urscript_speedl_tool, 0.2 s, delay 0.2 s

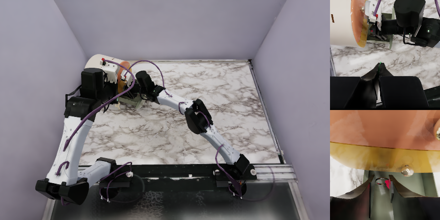R -228 846 610, -90 32 31, 31 -7 95, 30. L -208 639 449, 19 59 79, 97 0 -24, 2. Camera 954, 0 87 50, 100 0 0

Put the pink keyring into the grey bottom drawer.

speedl(in_tool([-0.002, 0.003, -0.001, 0.00, -0.01, 0.01]), a=5) # right
rq_move(126) # right
speedl(in_tool([0.000, 0.000, 0.000, 0.00, 0.00, 0.00]), a=5) # left
rq_move(255) # left
